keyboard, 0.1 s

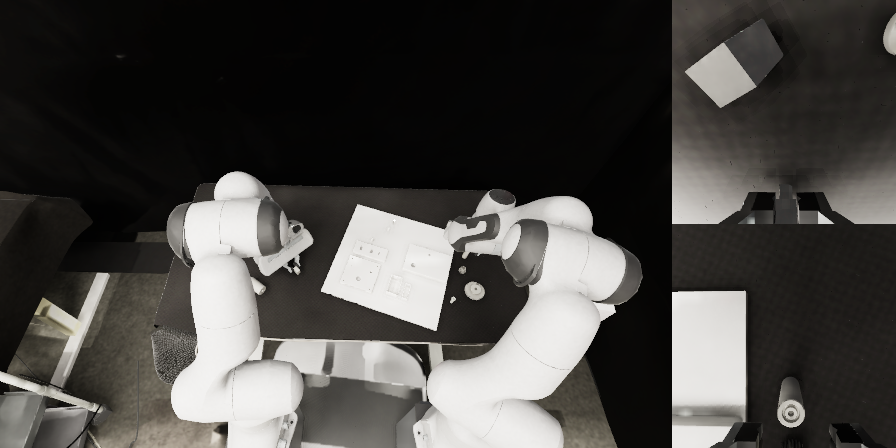R 457 1088 653, -2 100 -1, 94 1 -34, 36. L -136 1129 611, 37 84 -41, 75 0 67, 11. Camera 1152, 1 82 57, 100 -1 0

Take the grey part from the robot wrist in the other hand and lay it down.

L> x11
